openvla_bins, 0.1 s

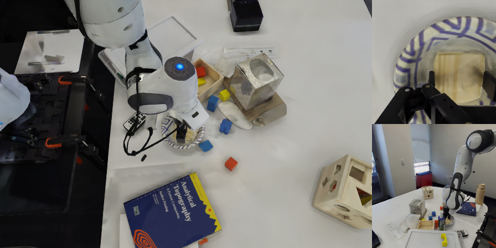R -11 24 846, 1 44 90, 9 -89 44, 64. Camera 783, -1 -44 -90

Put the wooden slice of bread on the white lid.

127 120 112 128 127 126 68
